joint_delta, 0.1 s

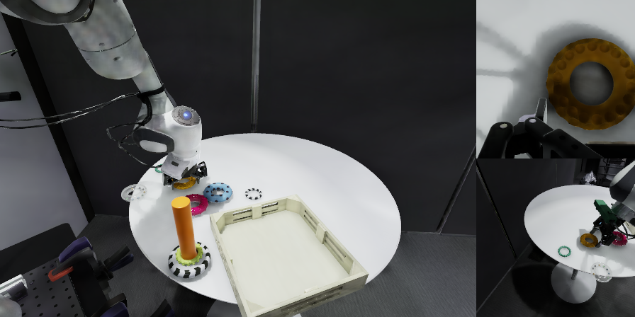R joints -1 37 18 -123 56 166 69, 552 181 10, 14 40 -91, 94 -34 0, 88. Camera 185 -484 536, 60 63 -49, 72 -69 0

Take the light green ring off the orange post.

R492491501490507498489500
